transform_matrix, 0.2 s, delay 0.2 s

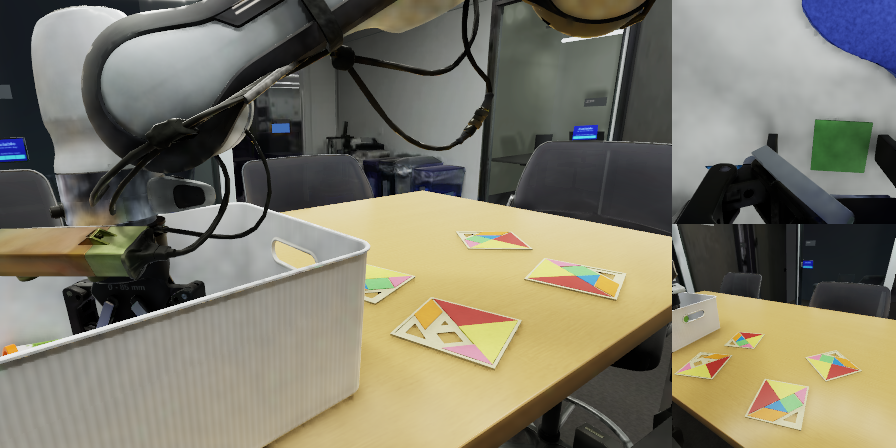R 447 546 16, -3 -1 -100, 59 81 -3, 75. Camera 26 535 273, 86 -45 -26, -47 -88 -2
matrix: -0.808 0.588 -0.030 0.447 0.589 0.808 -0.014 0.546 0.015 -0.029 -0.999 0.016; gripper: 0.075

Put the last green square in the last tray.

matrix: -0.786 0.618 -0.001 0.457 0.618 0.786 0.000 0.553 0.001 0.000 -1.000 0.015; gripper: 0.074
